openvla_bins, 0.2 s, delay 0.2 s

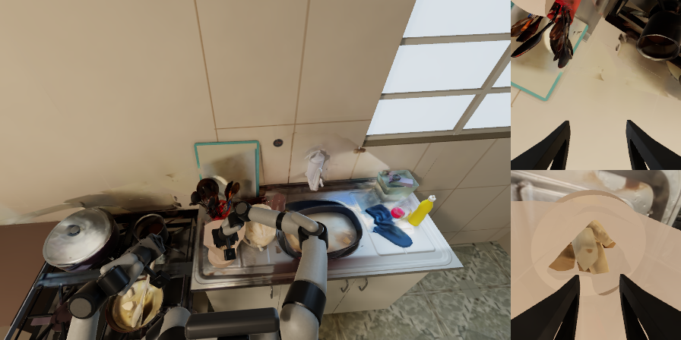R -143 329 1070, -21 70 68, -94 5 -35, 32. L -325 233 784, -3 -11 99, -82 57 4, 47. Camera 1221, -2 -71 -71

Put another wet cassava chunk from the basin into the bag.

131 120 122 128 129 127 93 128 128 128 128 128 128 137
